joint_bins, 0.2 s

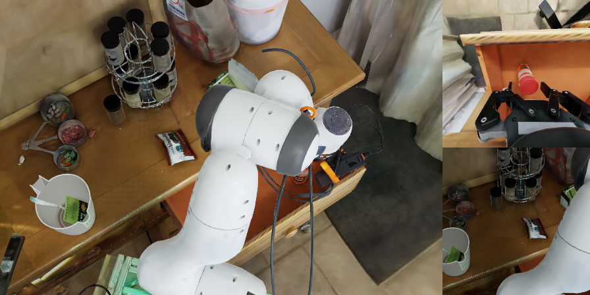R joints -6 33 -9 -132 50 165 -107, 481 -167 -119, 12 10 -99, -70 72 -1, 76. Camera -206 -91 1384, 40 10 -91, 25 -97 0

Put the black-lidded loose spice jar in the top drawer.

147 98 106 114 100 114 157 225
